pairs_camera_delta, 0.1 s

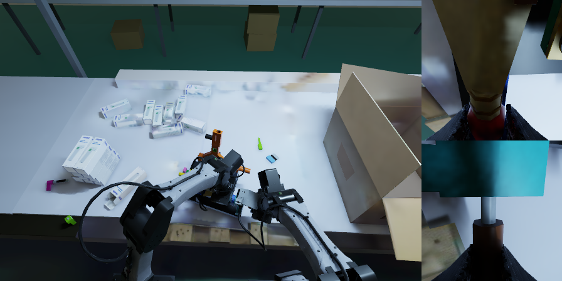R 170 250 801, -12 36 92, 32 -87 38, 20. L 65 225 835, 24 60 77, 34 -79 51, 29. Camera 872, -1 -62 -78

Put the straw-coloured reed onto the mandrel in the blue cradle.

R: position x=+0 y=+0 z=+0 rotation rx=+0.1 ry=+0.0 rz=+0.0 grip=-5 | L: position x=-4 y=-5 z=-4 rotation rx=+0.9 ry=-1.1 rz=+0.6 grip=-1
